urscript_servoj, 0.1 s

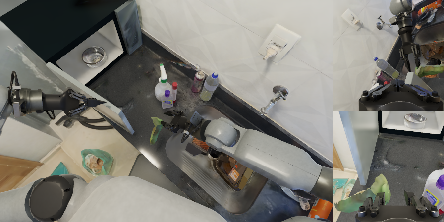R joints -127 -46 84 124 89 -18 -4, 372 90 169, 15 73 -67, 99 -16 5, 42. L joints 144 -35 -136 -129 -52 -8 65, 288 269 362, 51 -73 -45, -77 -14 -63, 0. Camera 123 -26 935, 34 14 -93, 37 -93 0
servoj([-2.2199, -0.7980, 1.4735, 2.1601, 1.5556, -0.3123, -0.0770]) # right
rq_move(137) # right
servoj([2.5172, -0.6037, -2.3664, -2.2536, -0.9128, -0.1371, 1.1331]) # left
rq_move(255) # left

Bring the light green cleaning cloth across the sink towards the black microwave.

servoj([-2.2139, -0.7977, 1.4849, 2.1564, 1.5582, -0.3077, -0.0733]) # right
rq_move(136) # right
